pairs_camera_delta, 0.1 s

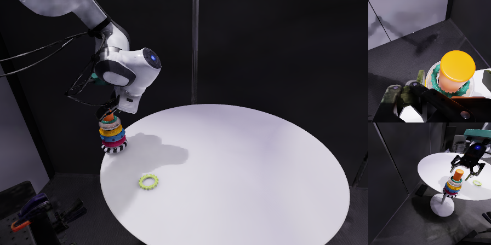R -296 -29 847, -60 45 66, 52 -41 75, 87. Camera 539, -2 -87 -49

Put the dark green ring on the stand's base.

position x=-4 y=+10 z=+3 rotation rx=+0.8 ry=-0.6 rz=-1.1 grip=+1
